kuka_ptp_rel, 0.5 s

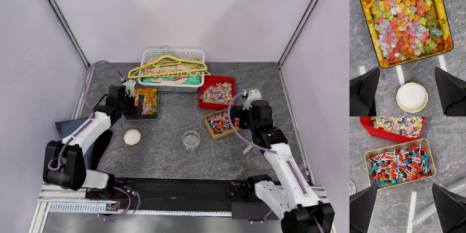R joints 10 51 41 -26 1 1, 280 -252 185, 81 14 -57, 17 -99 -1, 85. L joints -13 79 51 -16 -1 1, 357 228 134, 71 -14 -69, -23 -97 -3, 85. Camera -182 -24 989, 50 5 -87, 3 -100 -4

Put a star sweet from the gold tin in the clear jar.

R: PTP_REL {A1 0.25, A2 3.77, A3 -2.52, A4 1.19, A5 -0.19, A6 -0.16}
L: PTP_REL {A1 -0.22, A2 1.00, A3 0.14, A4 -0.13, A5 -0.19, A6 -0.06}
